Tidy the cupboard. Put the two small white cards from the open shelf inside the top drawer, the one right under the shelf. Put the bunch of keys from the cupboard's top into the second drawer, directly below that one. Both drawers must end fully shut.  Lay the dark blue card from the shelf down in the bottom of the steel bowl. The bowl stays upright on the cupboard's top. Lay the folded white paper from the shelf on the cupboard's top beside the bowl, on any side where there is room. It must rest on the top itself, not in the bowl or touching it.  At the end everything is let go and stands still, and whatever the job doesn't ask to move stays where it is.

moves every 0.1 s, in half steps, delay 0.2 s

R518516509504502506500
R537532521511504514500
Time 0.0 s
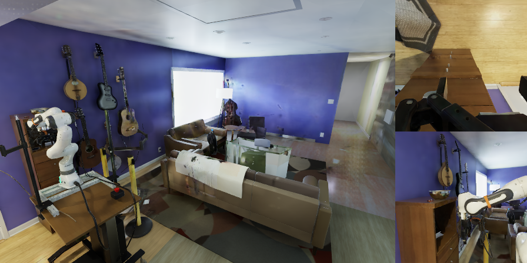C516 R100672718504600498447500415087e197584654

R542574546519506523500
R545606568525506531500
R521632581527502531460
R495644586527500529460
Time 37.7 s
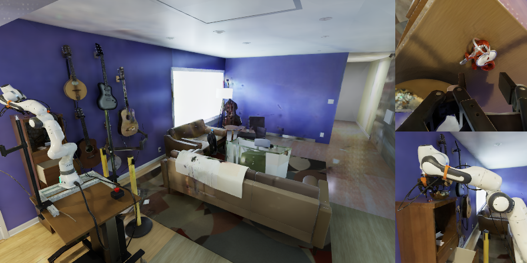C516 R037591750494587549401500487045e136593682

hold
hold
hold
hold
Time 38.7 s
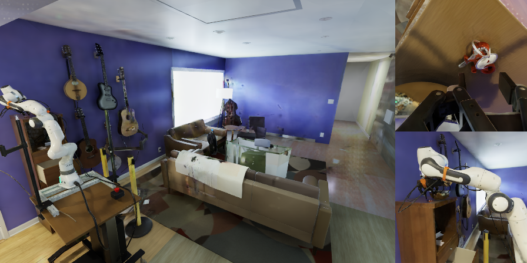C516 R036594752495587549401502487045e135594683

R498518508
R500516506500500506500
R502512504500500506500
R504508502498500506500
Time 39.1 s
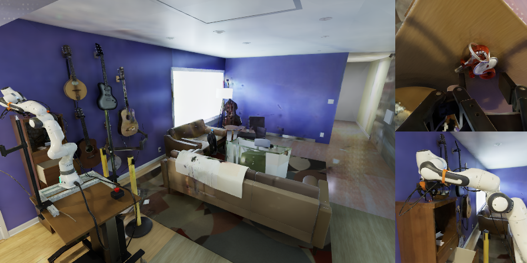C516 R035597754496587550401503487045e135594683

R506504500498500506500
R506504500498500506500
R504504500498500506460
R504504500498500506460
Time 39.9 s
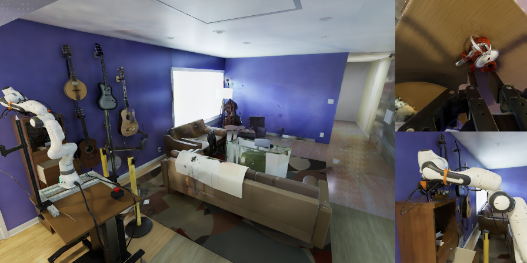C516 R035595755493586551401500487017e138592683

R498518496
R498516498
R498516498
R498516498
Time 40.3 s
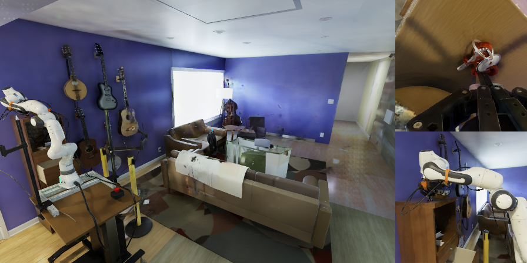C516 R035596754492586550401499486000e140591682

R498514498
R498514498
R498514498
R498514498
R498514498
R498514498
R498514498
R498514498
R498514498
R498514498
R498514498
R498514498
R498514498
R498514498
R498514498
R498514498
R498514498
R498488498
R500462500
R497426474502490500500
R488394452506476506500
R483366419512462510523
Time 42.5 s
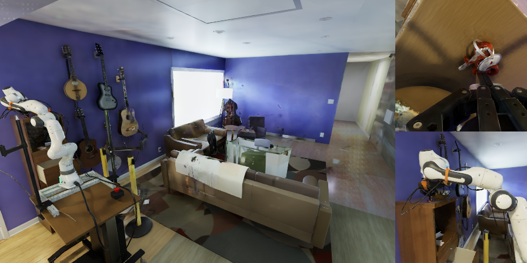C516 R036595754492586550401499487000e140591682

R484348395516452511523
R489340382519446513520
R493336380521442513511
R498368404518438505500
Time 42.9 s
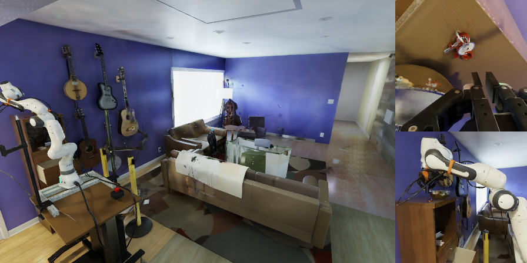C516 R033579742478584550405494469018e140590680

R501402426514434497500
R511480478505434480500
R521542521499436466500
R532594563494448456500
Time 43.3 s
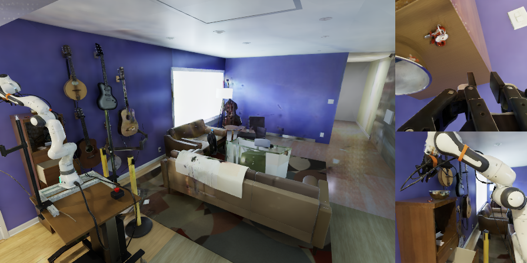C516 R033562724461580545419494441024e145588676

R541622582492458450500
R543616576492468454500
R539600565493474462500
R530568545495480472500
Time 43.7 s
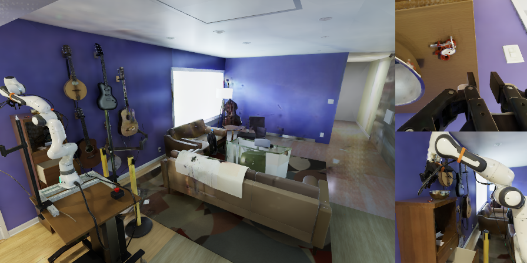C516 R036576731468589532436505423024e147587679

R523544531497484480500
R517516517499488486500
R512500512500492492500
R510490508502494496500
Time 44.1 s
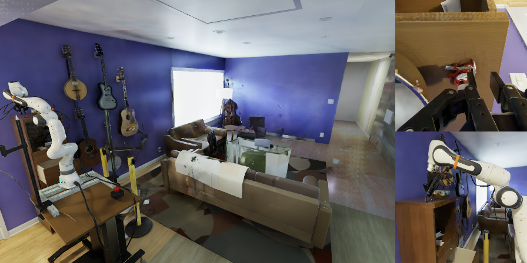C516 R039589738478594527444510418024e147587681

R508488510502494496500
R508488510502494498500
R506488510502494498500
R504486508
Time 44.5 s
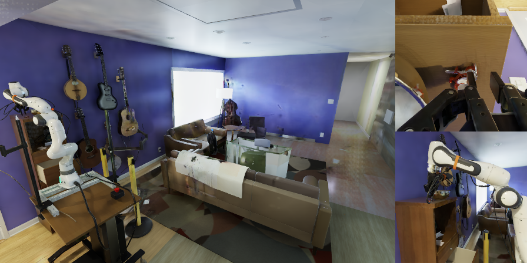C516 R040590738480594526445511417024e147587682

R502486504
R498488502
R494494500
R492498500
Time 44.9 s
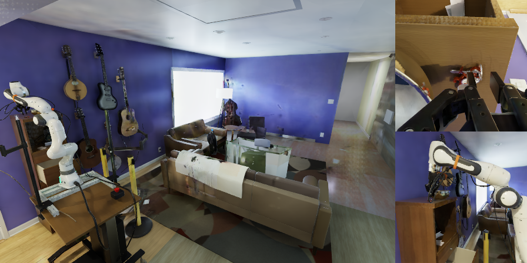C516 R042588739480594526447512416024e147588682

R492502500
R496502500
hold
hold
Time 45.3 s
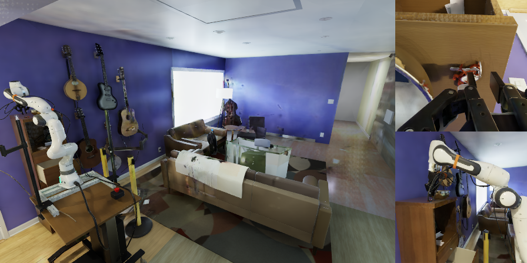C516 R041588739480594526447512416024e146588682

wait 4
R498516502
R494532504
R494538504
R492538506
R496530504
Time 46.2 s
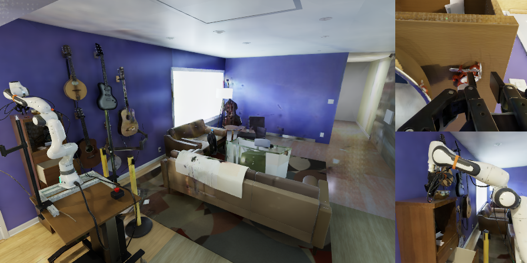C516 R040590740481595526447512416024e146588682

R500522502
R502516500
R502514500
R502512500
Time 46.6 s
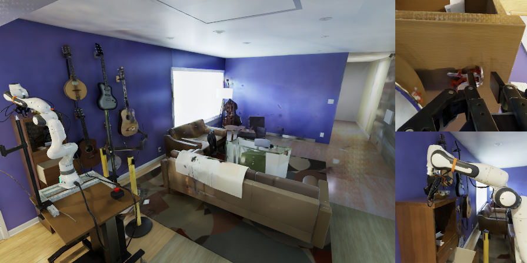C516 R039594741482595526448513416024e146588682

R500510500
R500506500500502504476
R500504500500502504476
R500504500500502504479
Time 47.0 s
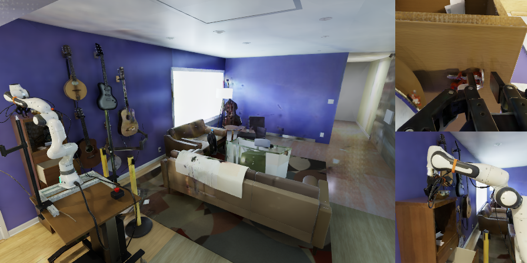C516 R039595741482595526448513416022e147587682

R500504500500502504489
R502506498
R502506498
R504506500
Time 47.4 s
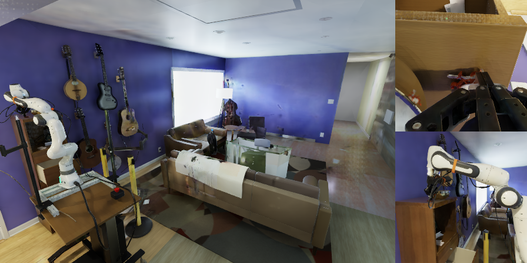C516 R039595741481595526448513416002e148587681

R502504500
R502504500
R500504500
R498504500
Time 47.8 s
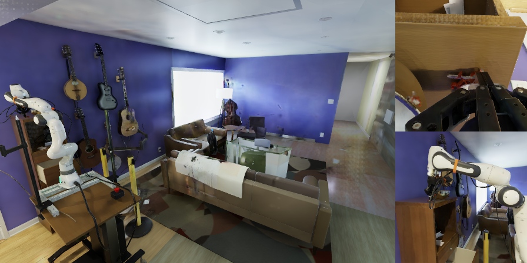C516 R039595741480594526447512416002e149586681

R498504500
R498504500
R498504500
R498504500
R498504500
R498504500
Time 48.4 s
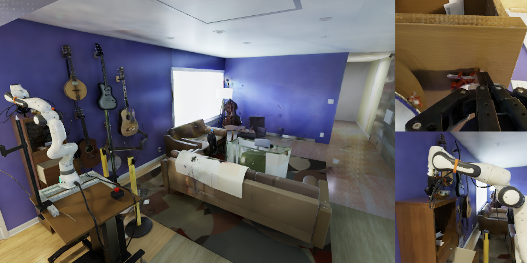C516 R039595741480594526447512416002e150586681

R498504500
R498504500
R498504500
R498504500
R498504500
R498504500
R498504500
R512482490
R523460481
R550418460
R572376447
R600358438498502504498
R620360435496504506498
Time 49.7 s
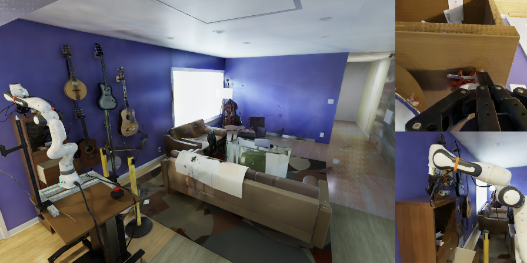C516 R043592737482595525447512416002e150586680

R626400443492508504498
R622438449488510504498
R609508474486520503498
R580528491490518502498
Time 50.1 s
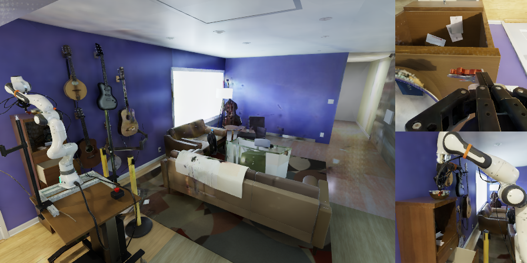C516 R059576728483596522445509417002e154585678

R578578503488526500498
R569616513490532500498
R569650521490540500498
R567670527490542500498
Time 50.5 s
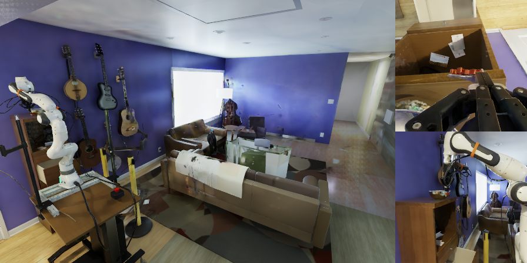C516 R069582727487598517437505423002e165582674

R563678528490544502498
R559678528492542502498
R553676528494542502498
R549672528494542504498
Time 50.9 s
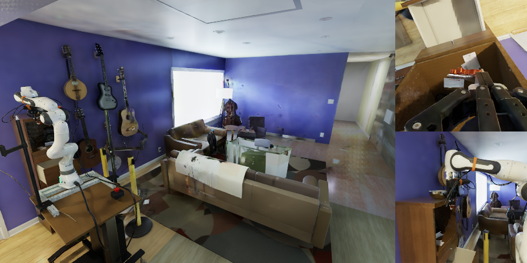C516 R076608732495599513422504438002e175581669

R543668530494542504498
R543666530496542506498
R541664530496542506498
R541662528498542506498
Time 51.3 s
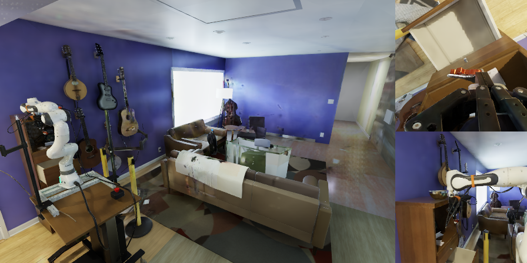C516 R081637737502600508410505456002e180581666

R541660528498542506498
R539658529498542508498
R539660531498542510498
R541660528500542512498
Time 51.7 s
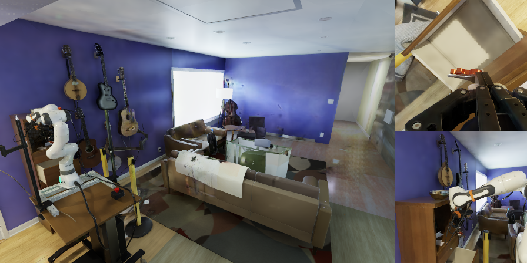C516 R088665741505600505403506476002e179581667

R545660526502540512498
R549660522505540514498
R551658522505542514498
R541656528505546514498
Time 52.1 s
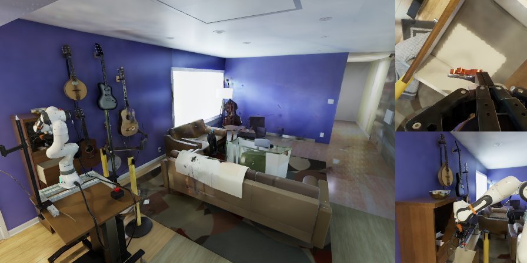C516 R095692745504600503400504498002e176581670

R530654539504550512498
R502646558502554510498
R477642577498560506498
R459634586496556504498
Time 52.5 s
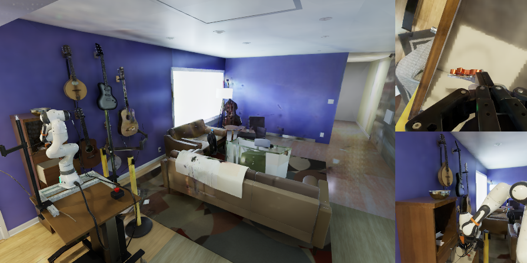C516 R103718747501600503402500522002e168582678

R446630594496552500498
R451628580500534500498
R459628566502520502498
R470616547504510502498
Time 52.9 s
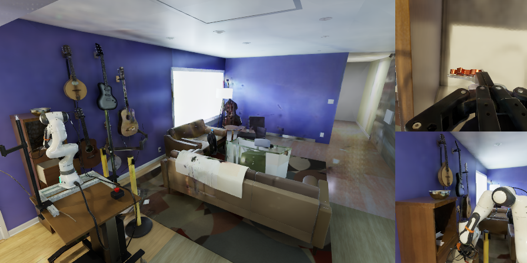C516 R102738754501600499412502548002e153589694

R475602537504504504498
R475582533506502504498
R475568531506500506498
R475550531506500506498
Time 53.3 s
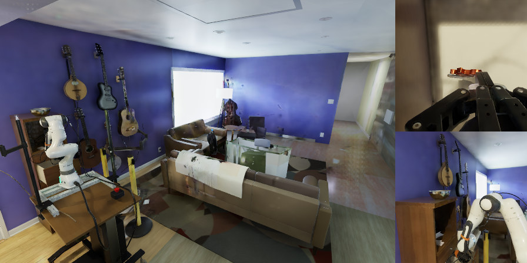C516 R100758757502600497416503554002e141599706

R477538531506498506498
R477518531506498506498
R481506531506498504498
R485504533506498504498
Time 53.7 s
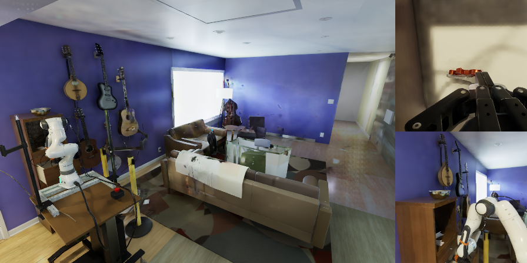C516 R099767757502600497416503555002e136606711

R487504535506498504498
R487502535506498504498
R489502532506498504498
R489496526506498504498
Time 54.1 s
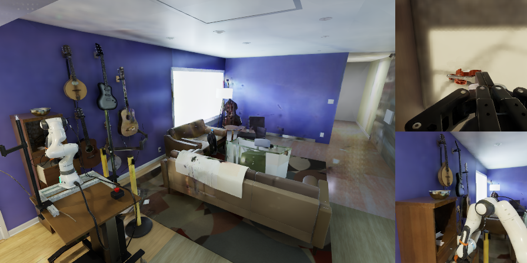C516 R099767757502600497416503555002e136606712

R493492518
R496490508
R498492502
R500494498
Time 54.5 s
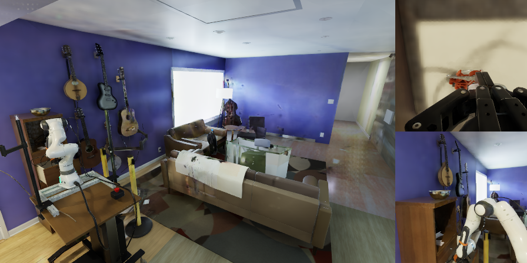C516 R097768761500600500416500555002e135608713

R502494496
R502494496
R502494496
R502494496
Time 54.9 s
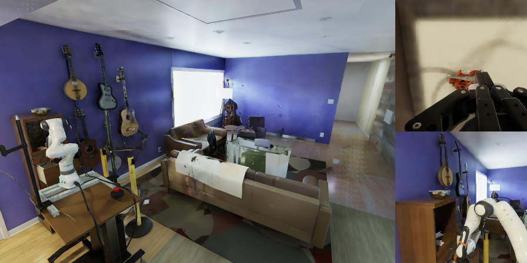C516 R097768762500600500416500554002e135608713

R502494496
R502494496
R502494496
R502496496
R504496496
R504498496
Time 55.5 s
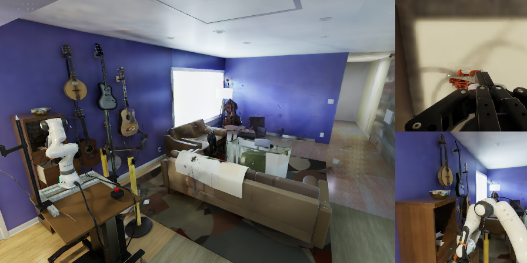C516 R097768762500600500416500554002e135608713

R502500496
hold
hold
hold
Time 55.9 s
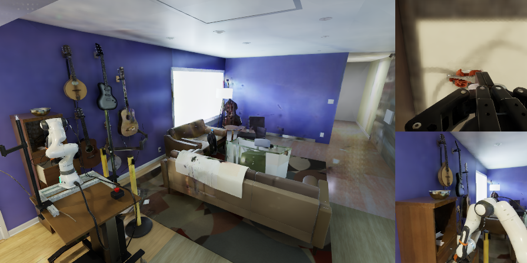C516 R097767761500600500416500554002e135607712

hold
R500514500
R500526500
R500526502500500500534
R498526502500500500534
R496522504500500500531
R494520504500500500521
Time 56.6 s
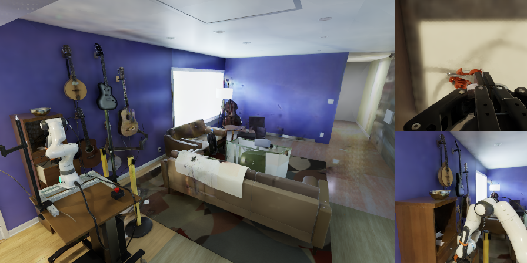C516 R098768760500600500416500554010e135608712

R494518506500500500512
R494518506
R492516506
R492514506
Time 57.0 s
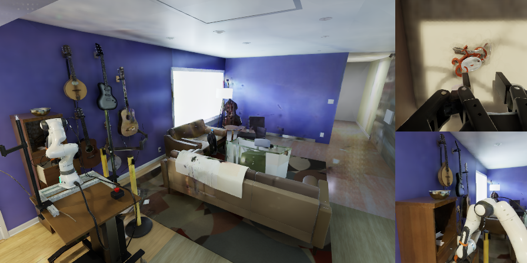C516 R098769760501600500416501554036e135608713

R492508506
R494504504
hold
hold
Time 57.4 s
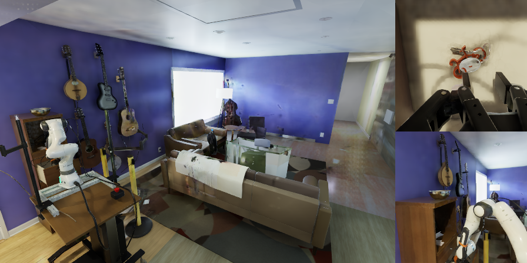C516 R098771761501600500416501554036e134610714

R500496498
R504470500496490500500
R508442502494480500500
R520392503494462500500
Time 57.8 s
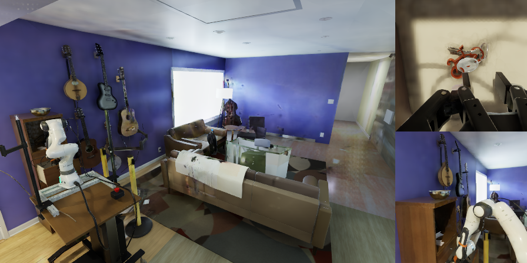C516 R097771762501600500416500554036e134610714

R534346503492448500500
R554310498498434502500
R574292487504426504500
R595294470510420504500
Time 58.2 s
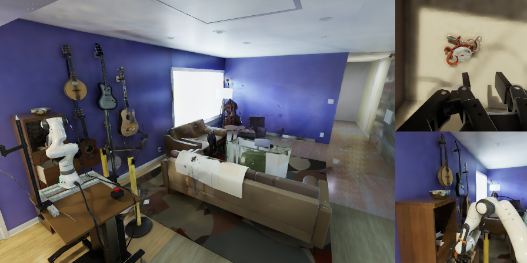C516 R096760764499600499407499538036e140603710

R608304456514416503500
R638338437514414501500
R659368422512412502500
R682418405506418498500
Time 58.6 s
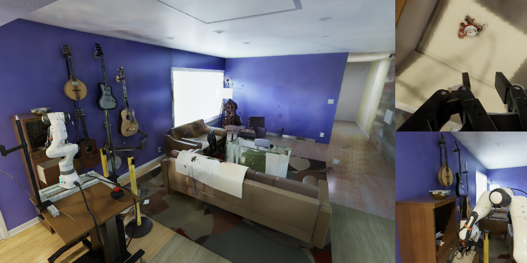C516 R104732766494600503400494499036e157588695

R692454395502424496500
R692490391500426494500
R686512391500426492500
R639532415506430492500
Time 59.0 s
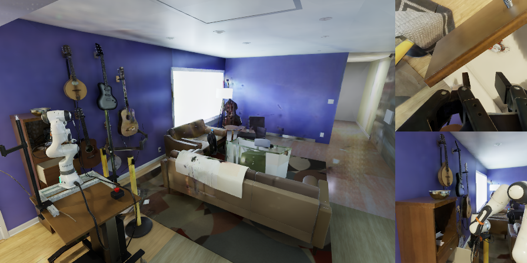C516 R127720757492600504409495458036e174581675

R590544438512432494500
R515552481520442495500
R464562511524448497500
R443558526522460497500
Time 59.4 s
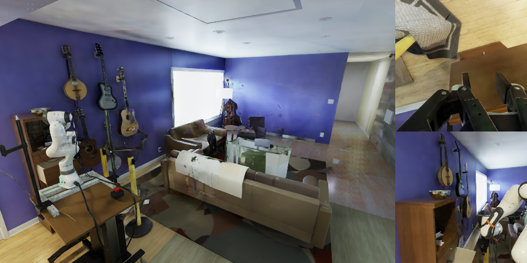C516 R146725747494600504428499430036e182581667

R435558529516468497500
R443546530510478498500
R447530536506486498500
R448518540504492500500
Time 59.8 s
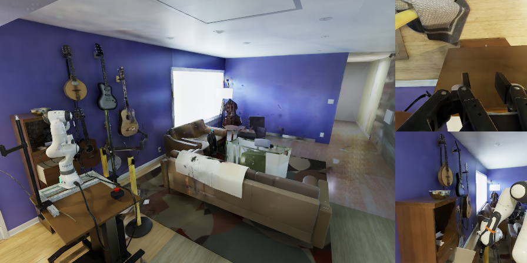C516 R138732749491599514442507419036e176581676

R444510542504494502500
R422508553504496504500
R398504566506496506500
R377504581510496508500
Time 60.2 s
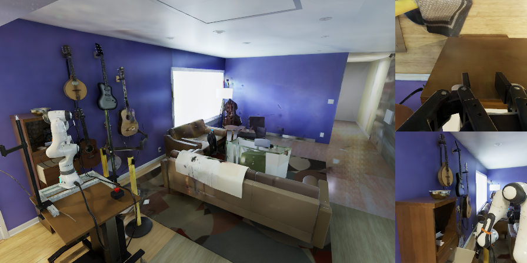C516 R131734754491598516445508417036e169582684

R363504589512496510500
R357506592512496512500
R358506594512498512500
R367506587510498512500
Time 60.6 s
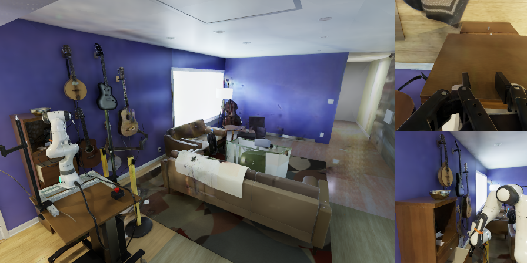C516 R116734763487597519447509416036e162585691

R377508581510500510500
R399506568508502510500
R418506555506502508500
R436506545504502506500
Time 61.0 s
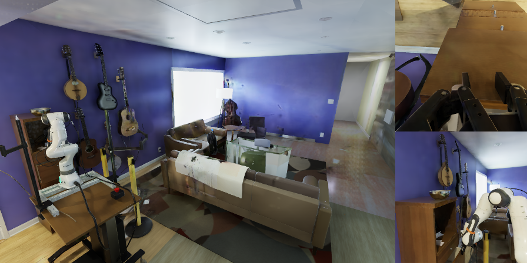C516 R099734775482596523448511416036e153590698

R447504538504502506500
R453504532504502504500
R457502528
R467502521
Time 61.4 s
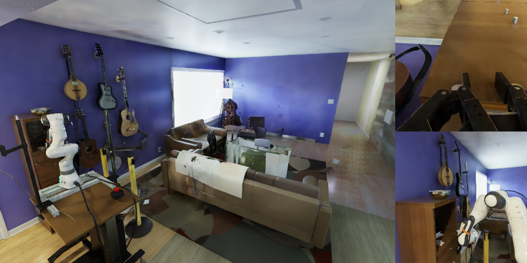C516 R090735780480595525448511416036e149593702

R479500517
R486500513
R492498510
R494498508
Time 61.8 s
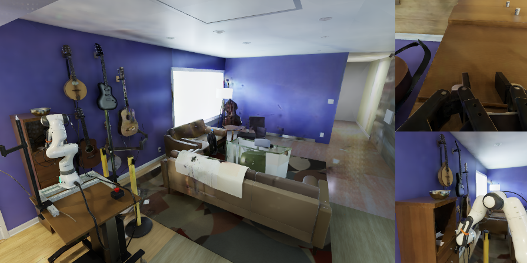C516 R086735782479594526448511416036e146595704

R496498508
R496498508
R496498506
R496498506
